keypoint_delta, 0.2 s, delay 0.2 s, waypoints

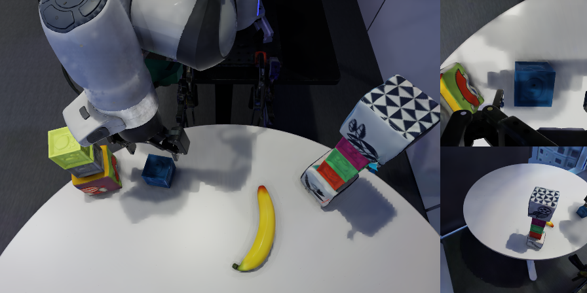R -131 517 245, 2 100 0, 98 -2 -17, 88. Camera 615, 0 89 45, 100 0 0

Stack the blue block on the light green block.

R498520489495497501494502497
